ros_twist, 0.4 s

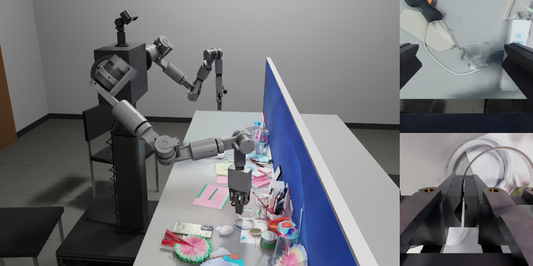R 539 -415 73, 3 8 -100, 91 -42 0, 2. L 409 469 269, 4 -1 -100, 1 -100 1, 74. Camera 504 -1778 917, -9 93 -34, 100 10 0

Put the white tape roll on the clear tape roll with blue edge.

right_twist: {linear: {x: -0.001, y: 0.031, z: -0.081}, angular: {x: 0.00, y: 0.00, z: 0.00}}
right_gripper: {position: 0.000}
left_twist: {linear: {x: 0.000, y: 0.000, z: 0.000}, angular: {x: 0.00, y: 0.00, z: 0.00}}
left_gripper: {position: 0.074}
